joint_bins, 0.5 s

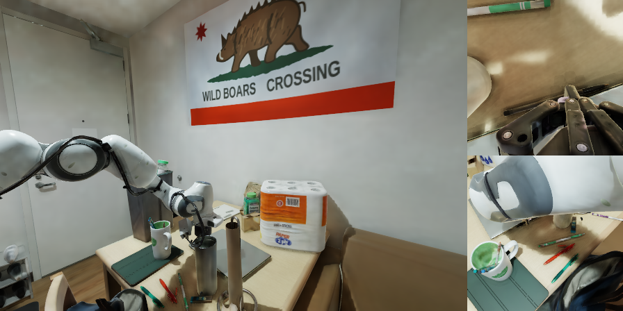R joints 6 53 -8 -83 8 132 23, 701 0 25, -6 0 -100, 49 87 -3, 0. Camera 224 -624 575, 74 66 -11, 67 -75 -2

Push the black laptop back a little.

126 143 128 155 128 117 128 1
